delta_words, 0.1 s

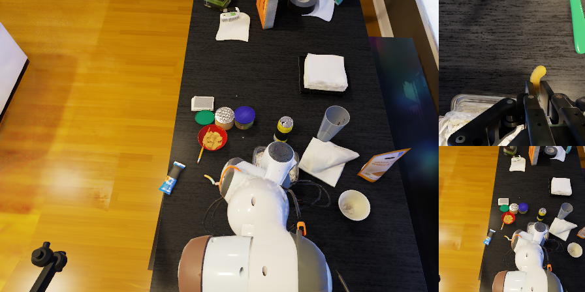R 162 1049 348, 0 100 1, -100 0 5, 11. Camera 1137, 0 89 45, 100 0 0

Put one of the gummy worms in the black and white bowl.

R right 39 up 11 near 11 tipnear 1 ccw 1 close 11
